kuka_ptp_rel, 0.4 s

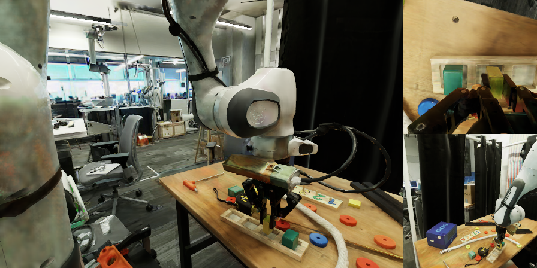R joints -3 9 -8 -151 5 161 -21, 424 -85 50, 0 0 -100, -9 100 0, 16. Camera 34 -300 355, 64 74 -21, 75 -66 -3

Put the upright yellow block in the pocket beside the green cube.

PTP_REL {A1 -0.03, A2 0.16, A3 0.02, A4 0.06, A5 0.08, A6 0.09, A7 -0.09}
GRIP(0.0)
